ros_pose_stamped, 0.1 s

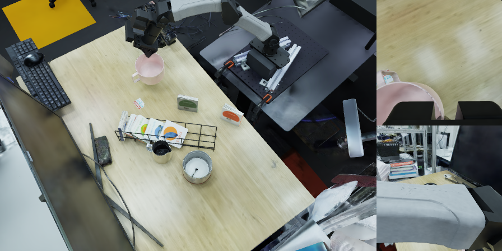R 455 -317 126, 39 -29 -87, -58 -82 1, 3. Camera 942 470 1245, -30 -33 -89, -74 67 0
pose: {position: {x: 0.4553, y: -0.3174, z: 0.1262}, orientation: {x: 0.923, y: -0.292, z: 0.238, w: 0.080}}
gripper: {position: 0.0028}

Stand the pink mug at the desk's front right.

pose: {position: {x: 0.4579, y: -0.3281, z: 0.1018}, orientation: {x: 0.921, y: -0.291, z: 0.246, w: 0.079}}
gripper: {position: 0.0000}
